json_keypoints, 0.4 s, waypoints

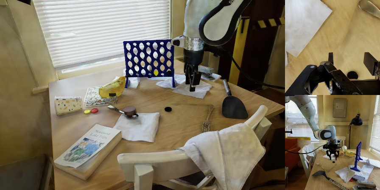R 543 93 95, 7 -5 -100, -77 63 -9, 58. Camera 161 717 451, 65 -59 -48, -70 -71 -7
{"arm": {"points": [534.4, 99.3, 214.6, 573.4, 68.7, 98.6, 513.4, 117.4, 91.5]}}

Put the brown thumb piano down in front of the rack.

{"arm": {"points": [580.9, 174.7, 204.1, 608.8, 122.4, 91.2, 579.0, 202.2, 79.7]}}
